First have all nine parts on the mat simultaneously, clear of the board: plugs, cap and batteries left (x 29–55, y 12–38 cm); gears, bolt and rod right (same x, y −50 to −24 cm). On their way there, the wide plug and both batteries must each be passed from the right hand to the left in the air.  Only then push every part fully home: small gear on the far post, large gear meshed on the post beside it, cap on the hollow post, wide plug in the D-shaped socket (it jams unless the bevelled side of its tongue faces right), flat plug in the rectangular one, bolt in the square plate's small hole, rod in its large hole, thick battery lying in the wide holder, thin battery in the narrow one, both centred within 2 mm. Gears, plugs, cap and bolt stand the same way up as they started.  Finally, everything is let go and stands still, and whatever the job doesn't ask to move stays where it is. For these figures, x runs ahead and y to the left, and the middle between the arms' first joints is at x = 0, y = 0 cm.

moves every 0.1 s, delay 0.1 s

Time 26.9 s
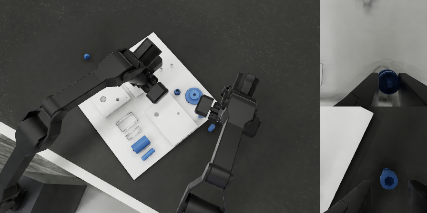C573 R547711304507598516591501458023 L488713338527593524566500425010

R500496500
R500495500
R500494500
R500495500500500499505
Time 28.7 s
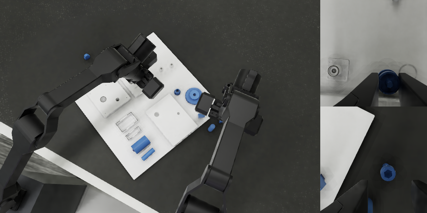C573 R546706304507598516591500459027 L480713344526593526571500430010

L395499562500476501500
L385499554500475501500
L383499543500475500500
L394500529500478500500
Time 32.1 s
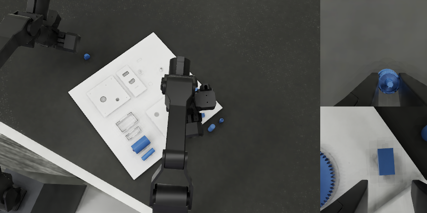C573 R526709309541591501505499400027 L409712373507593535597501477010

hold
hold
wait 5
R500502499500496499500 L501506500
R501503499500491498500 L500511500
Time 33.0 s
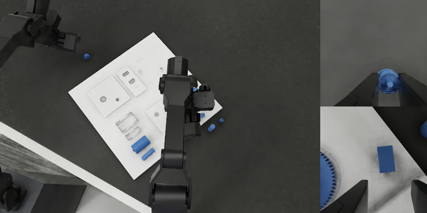C573 R525709309541591502505500400027 L408713373507593535597501477010

R501504498500488498500 L500513500
R501503498500488498500 L500513500
R503506499500493499500 L500514500
R505508501 L500514500
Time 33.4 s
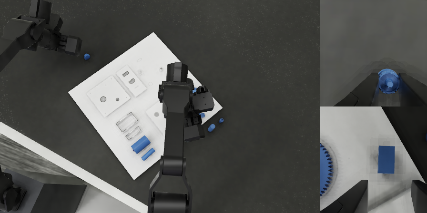C573 R526710308542590507519499402027 L408717373507593535597501477010

R506509501 L500510501
R505510501 L500506501
R504510501 L500502500
R505509501
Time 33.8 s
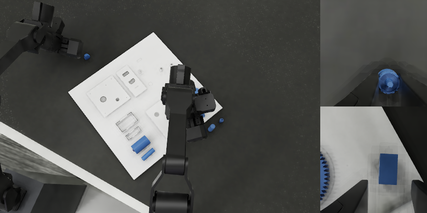C573 R528714308542590508520500402027 L408721373507593535597501477010

R503506501
R501505501 L500500501500500500516
R502504501 L500500501500500500516
R501503500500500500479 L500498501501500500510
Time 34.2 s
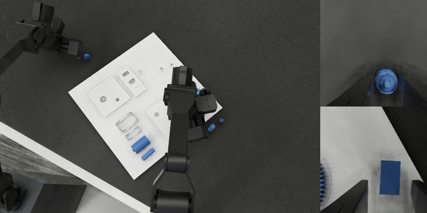C573 R529717309542590508519500402027 L409721373507593535597501477028

R500501500500500500479 L501497499
R500500500500500500492 L500494500
L501493500
L501494500
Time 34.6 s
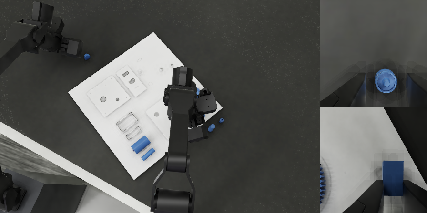C573 R529717309542590508520500402009 L409720373508593536597501477025

R500494499 L500494500
R500489499 L500493500
R500486500 L500488500
R500486500 L500485500
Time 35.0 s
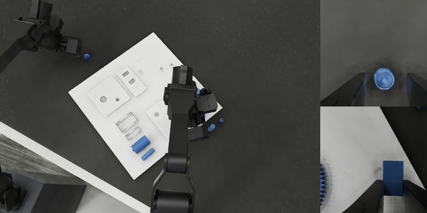C573 R529714309542590508520499402009 L409716373508593535597501477025

R500491500 L500490500
R500496500 L500497500
hold
hold
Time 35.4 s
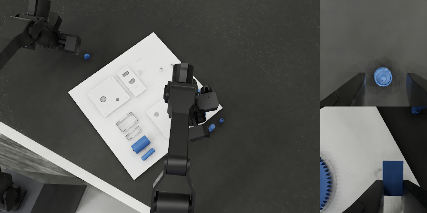C573 R529711309542590508520500402009 L409714373508593536597501477025

hold
R498500502501498500500
R490500506501493500500
R479501511501486499500
R467501516501479499500
R457500519502473498500
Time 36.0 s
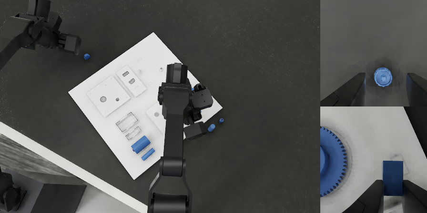C573 R521712312540590517536501407009 L409714373508593536597501477025

R449500519503469497500
R441498519504465495500
R434497517505462494500
R430496513505460493500
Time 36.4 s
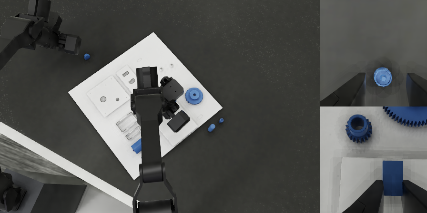C573 R498711319531587539576502434009 L409714373508593536597501477025

R428494508506460492500
R428493503507461491500
R429492498508463491500
R434491493509465491500
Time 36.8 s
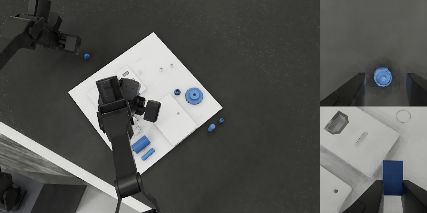C573 R469709321513580559599496484009 L409714373508593536597501477025

R440491490509469492500
R448491488509473492500
R458492488508478494500
R469494490506484495500
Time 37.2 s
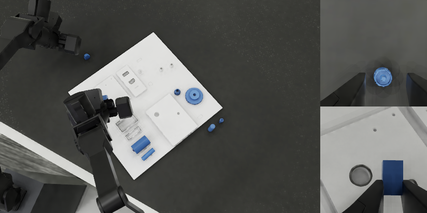C573 R450706317496572569597487519009 L409714373508593536597501477025

R483497494503491497500
R493499497501497499500
hold
hold
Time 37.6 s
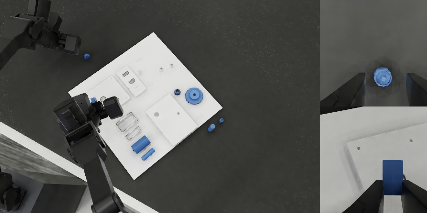C573 R443705314491570571594483529009 L409714373508593536597501477025

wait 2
L503500496498499499500
L512498487495498496500
L525496474490495492500
L536492461485493489500
L541488450481490488500
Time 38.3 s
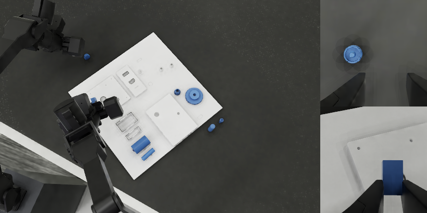C573 R443705314491570571594483529009 L415713366512596527598492482025

L542485442478489489500
L540483437475487491500
L536480436475487493500
L530479440477487495500
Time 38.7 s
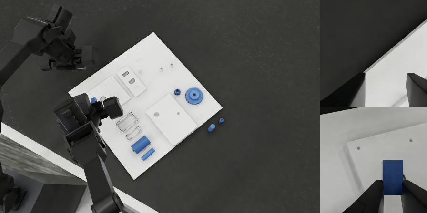C573 R443705314491570571594483529009 L432706343523597500597477504025

L523480447480489498500
L515484459484491500500
L509489475490494500500
L503495491496497500500
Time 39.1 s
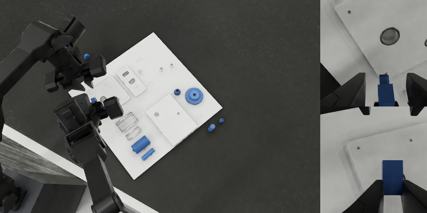C573 R443705314491570571594483529009 L441698323527594478594479525025

hold
hold
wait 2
L501502498
L501505497
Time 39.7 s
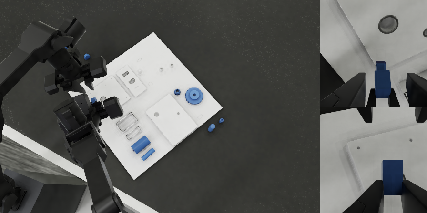C573 R443705314491570571594483529009 L441698322527594478594479526025

L501506497
L501503498
L501503498
L501503497
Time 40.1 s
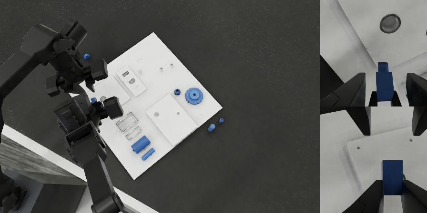C573 R443705314491570571594483529009 L441700321527594478594479526025

L501503497
L501503497
L501503497
L501502497
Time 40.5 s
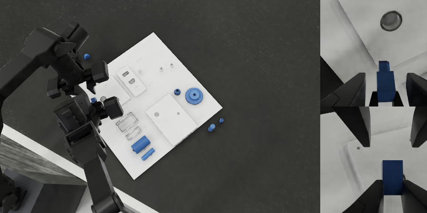C573 R443705314491570571594483529009 L442701320527594478594479526025

L502502497
L501503497
L501503497
L501502497
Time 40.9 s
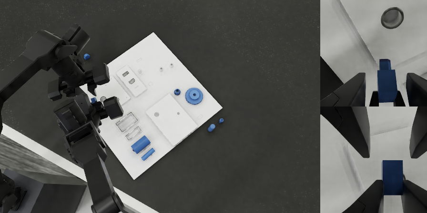C573 R443705314491570571594483529009 L442702319527594478594479525025

L502502497
L501503497
L501502497
L500501499499500500482
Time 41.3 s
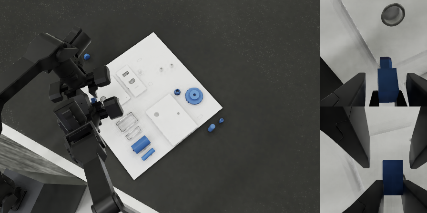C573 R443705314491570571594483529009 L443703318527594478594479525025

L500500500499500500482
L500499500499500500495
hold
hold
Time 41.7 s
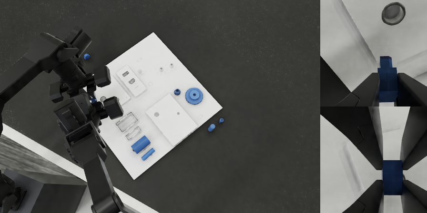C573 R444705314491570571594483529009 L443703318527594477594479526009

hold
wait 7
R500500500500499500517
R501500500500500500517
R500500499500500500511
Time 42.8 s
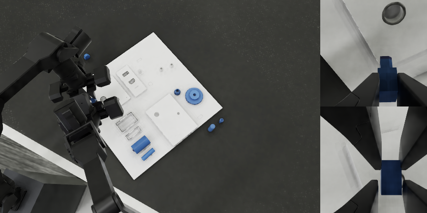C573 R444705314490570571594483529028 L443703318527594477594479526009

R500500498
R501501496 L499499502
R502500496 L498497505
R501500496 L498497506
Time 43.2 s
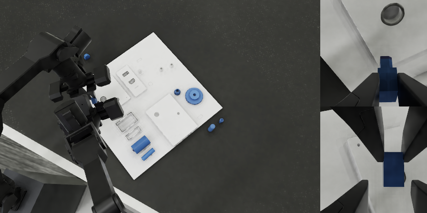C573 R444705313490570571594483530026 L443702319527594478594479526009

R501500496 L498497505
R501500497 L499499503
R501499498 L499499502
R502500498 L498499503
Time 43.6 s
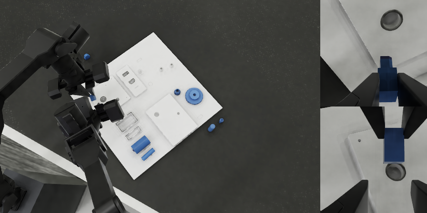C573 R444705312490570571594483530026 L442701320527594477594479526009

R501499497 L498498503
R501500497 L498498503
R501499497 L498498503
R502500497 L498498504
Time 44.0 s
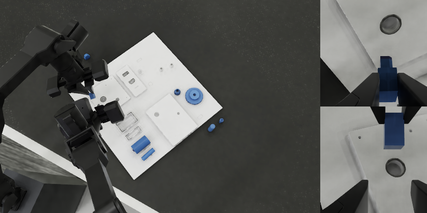C573 R444705311490570571594483530026 L441701322527593477594479526009

R501500499 L499498503
R501499498500500500522
R501499497500500500522
R502500496500500500511
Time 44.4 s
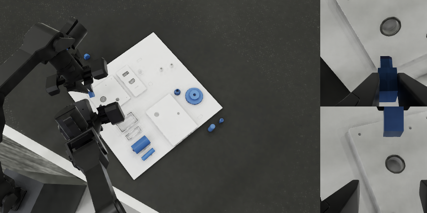C573 R445705310490570571594483530044 L441700322527593477594479526009

R502500495
R502500495
R501500497
hold
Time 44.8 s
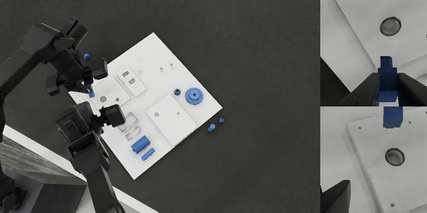C573 R445705308490570571594483530049 L441700322527593477594479526009

hold
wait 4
L477519493490497503500
L439547475471493506500
L430550467464491505500
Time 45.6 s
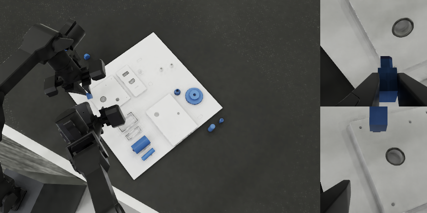C573 R445705308490570571594483530049 L431708319525590463594487533009

L462525478479495502500
L493504495496499500500
L502499500
hold
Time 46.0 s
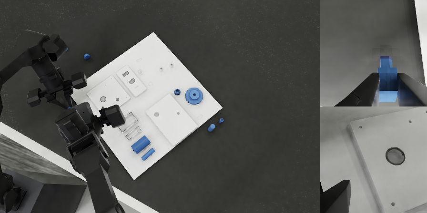C573 R445705308490570571594483530049 L421714313525582449592495538009

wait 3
R501500500
R503501498498503501500
R505503495496507503500
R508505492494510505500
R511506489493512506500
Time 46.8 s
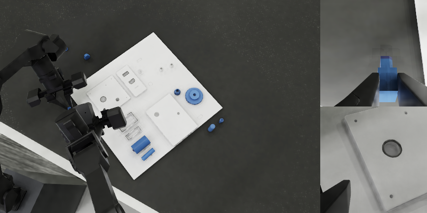C573 R447706306493573568597487523049 L421714313526582449592495538009

R513506487491515507500
R516507485490518507500
R517507483490520507500
R518506481491522507500
